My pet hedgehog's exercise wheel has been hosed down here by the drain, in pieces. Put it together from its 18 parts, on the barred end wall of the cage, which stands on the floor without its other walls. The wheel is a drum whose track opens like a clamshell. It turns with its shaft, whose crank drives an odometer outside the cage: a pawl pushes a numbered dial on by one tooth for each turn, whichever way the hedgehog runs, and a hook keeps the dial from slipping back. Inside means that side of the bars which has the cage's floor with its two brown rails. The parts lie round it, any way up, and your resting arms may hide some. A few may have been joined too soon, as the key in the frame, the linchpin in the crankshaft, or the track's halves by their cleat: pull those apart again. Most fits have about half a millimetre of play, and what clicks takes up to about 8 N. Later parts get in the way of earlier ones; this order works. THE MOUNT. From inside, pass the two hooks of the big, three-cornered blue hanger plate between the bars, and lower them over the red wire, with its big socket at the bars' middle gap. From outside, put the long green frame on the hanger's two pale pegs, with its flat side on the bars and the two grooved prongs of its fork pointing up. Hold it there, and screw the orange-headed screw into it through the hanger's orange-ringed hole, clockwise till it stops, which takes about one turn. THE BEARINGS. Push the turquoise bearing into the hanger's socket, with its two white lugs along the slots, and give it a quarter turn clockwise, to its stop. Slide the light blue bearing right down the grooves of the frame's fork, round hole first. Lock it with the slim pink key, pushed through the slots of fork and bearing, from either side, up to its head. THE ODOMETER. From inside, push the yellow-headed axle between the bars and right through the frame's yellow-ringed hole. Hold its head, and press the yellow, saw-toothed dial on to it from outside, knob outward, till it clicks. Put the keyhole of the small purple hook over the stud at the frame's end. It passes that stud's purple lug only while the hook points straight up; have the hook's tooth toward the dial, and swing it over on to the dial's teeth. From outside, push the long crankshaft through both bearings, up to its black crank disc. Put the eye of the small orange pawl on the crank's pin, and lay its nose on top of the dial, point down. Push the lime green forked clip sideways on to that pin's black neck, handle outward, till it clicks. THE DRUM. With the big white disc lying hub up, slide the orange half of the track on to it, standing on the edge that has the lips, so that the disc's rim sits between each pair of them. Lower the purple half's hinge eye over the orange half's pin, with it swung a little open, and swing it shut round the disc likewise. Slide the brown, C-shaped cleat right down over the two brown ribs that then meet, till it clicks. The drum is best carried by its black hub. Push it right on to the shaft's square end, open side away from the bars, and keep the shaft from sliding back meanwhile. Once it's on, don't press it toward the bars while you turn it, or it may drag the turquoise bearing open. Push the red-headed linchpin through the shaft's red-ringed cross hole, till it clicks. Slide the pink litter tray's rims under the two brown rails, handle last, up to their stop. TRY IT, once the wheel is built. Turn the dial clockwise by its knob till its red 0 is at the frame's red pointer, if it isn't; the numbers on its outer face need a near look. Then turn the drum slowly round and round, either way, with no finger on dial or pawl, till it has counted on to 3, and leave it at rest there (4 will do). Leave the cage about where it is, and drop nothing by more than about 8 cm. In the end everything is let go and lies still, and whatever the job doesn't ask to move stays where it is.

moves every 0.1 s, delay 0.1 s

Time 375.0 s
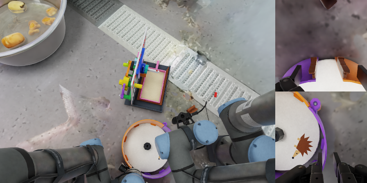C569 R560710266500600500595500532020 L505723226500600501418500558088

L500503500
L500503500
L500503500
L499503500
L499503500
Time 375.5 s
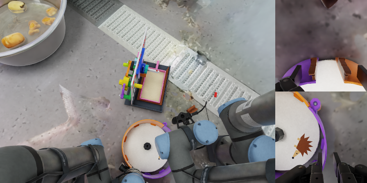C569 R560710266500600500595500532020 L505724227500600501418500558088

L499503500
hold
hold
L500500500500499501460
L500500500500499501460
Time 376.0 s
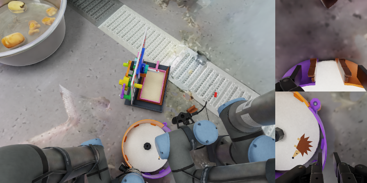C569 R560710266500600500595500532020 L504725226500600501418499558087

L500500500500499500460
L500500500500500499460
L500500500500500500460
L500500500499500501460
L500500500500500500468
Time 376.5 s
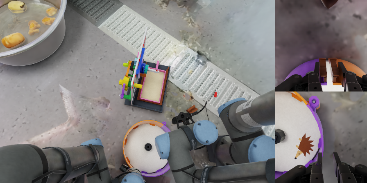C569 R560710266500600500595500532020 L504725227499600500418499557023

L500500500500500499478
L501500500500500500478
L500500500500500501478
hold
hold
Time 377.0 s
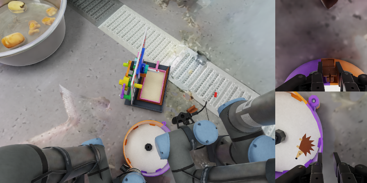C569 R560710266500600500595500532020 L505725227499600500418499557023

hold
hold
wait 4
L500500500500500500515
L500500500500500500515
L500500500500500500515
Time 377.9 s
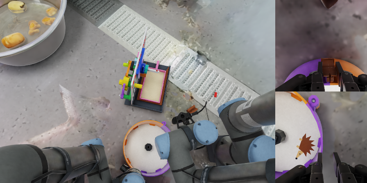C569 R560710266500600500595500532020 L504725227499600501418499557029

L500500500500500500509
hold
hold
L497494497499501501500
L492483491499502502500
L489478488499503503500
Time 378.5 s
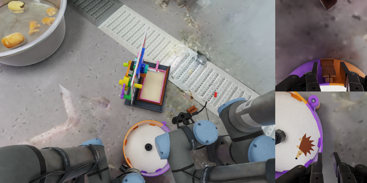C569 R560710266500600500595500532020 L503723226498600500418498558038

L493485491
L498495497
hold
hold
hold
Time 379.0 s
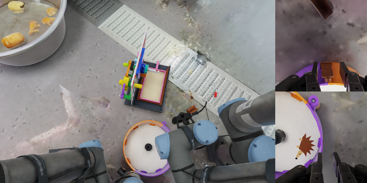C569 R560710266500600500595500532020 L502719223496600500420497559038

L503491504500499499500
L509473510501498497500
L512464513501497496500
L508475508501498497500
L502492503
hold
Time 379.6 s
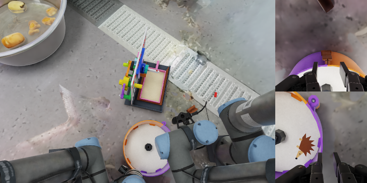C569 R560710266500600500595500532020 L505709227500600501418499557038

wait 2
R505503510502505498500
R519512533505518493500
R541522559509533487500
R560527570511542483500
R565523561510540483500
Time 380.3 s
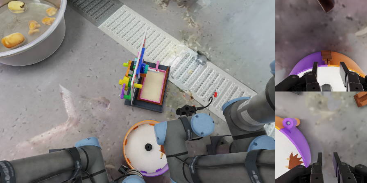C569 R572716282513599506599487500020 L504709226500600501418499557038

R552516540507530487500
R527507518503515494500
R507502505501504499500
hold
hold
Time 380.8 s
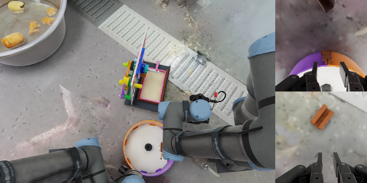C569 R584719293526596507594477473020 L504709226500600501418499557038

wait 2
R501503503500504501500
R503511510500516506500
R505521521500531512500
R508527531501542516500
R511527536501545517500
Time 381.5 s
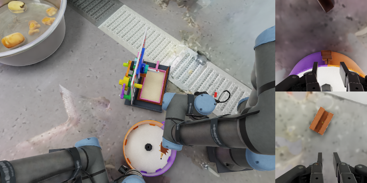C569 R586725299515599501583488446020 L504709226500600501418499557038

R513522535502540515500
R510514526502528511500
R505507513501513505500
R501502503500503501500
hold
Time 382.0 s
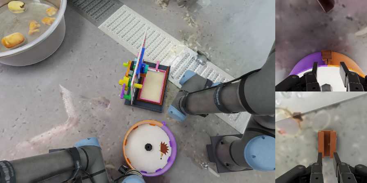C569 R590731309500600500557500418020 L504709226500600501418499557038

hold
hold
R500502499500500500538
R500503499500500500538
R499504500500501500538
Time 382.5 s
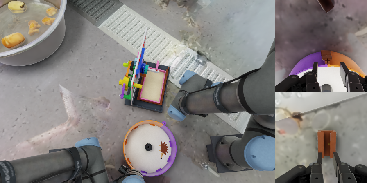C569 R590732309500600500557500418032 L504709226500600501418499557038

R500504500500501500526
R499508500500500500514
R500511500
R500513499
R500512500
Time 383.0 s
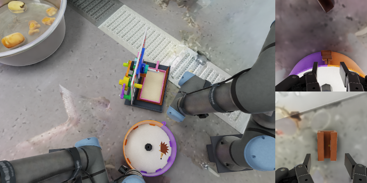C569 R589735309500600500557500418058 L504709226500600501418499557038

R500512500
R500512500
R500512500
R500511500
R500511500
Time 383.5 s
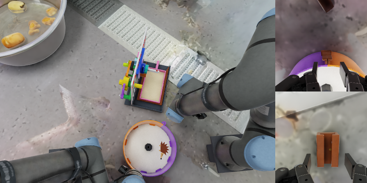C569 R589740308500600500557500418058 L504709226500600501418499557038

R500511500
R500508500
R499504500
hold
R500500500500501500460
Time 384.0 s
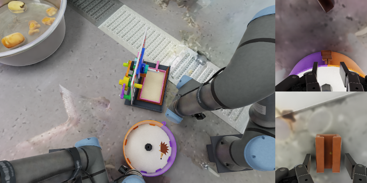C569 R589743308500600500557500418058 L504709226500600501418499557038

R500500500500501500460
R500500500500500500460
R500500500500500500460
R500500500500500500463
R500500500500500500463
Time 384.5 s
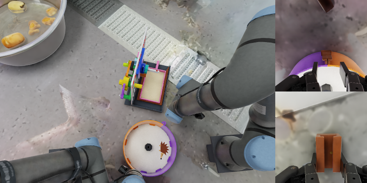C569 R589743308500600500557500418037 L504709226500600501418499557038

R500500500500500500463
hold
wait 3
R500495500
R500490500
R500486500
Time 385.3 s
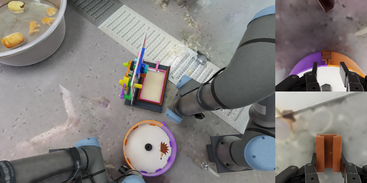C569 R589742308500600500557500418037 L504709226500600501418499557038

R500486500
R500486500
R500485500
R500490500
R500495500
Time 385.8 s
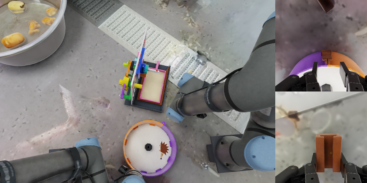C569 R589736308500600500557500418037 L504709226500600501418499557038

hold
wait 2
R499498500499497500490
R497496500499494501490
R493494501499490502490
R491492501500488503490
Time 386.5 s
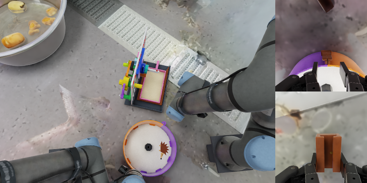C569 R589735308499600499562500421037 L504709226500600501418499557038

R490490501499485503490
R489488501499482504490
R487486502499480504490
R486484502500478505490
R486482502500477505490
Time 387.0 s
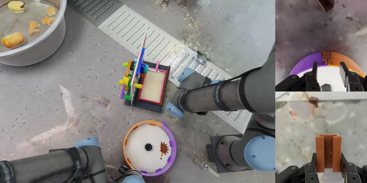C569 R584729309494600497581503441037 L504709226500600501418499557038

R486481501501475506490
R485480501501473506490
R485478501502472506490
R485477502502471506490
R486476501502472507490
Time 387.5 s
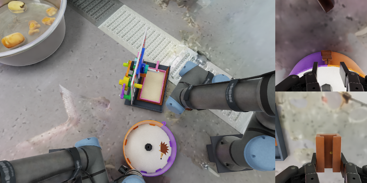C569 R578720309487599495597511479037 L504709226500600501418499557038

R485475501503471507490
R486474500503471508490
R487474501504471508490
R488475500504472508490
R488475500505473507490
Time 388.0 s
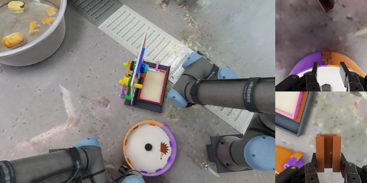C569 R572709310479597492594523524037 L504709226500600501418499557038

R489475500505474507490
R490476500505475507490
R492477500505477507490
R493478499505479506490
R494480499505481506490
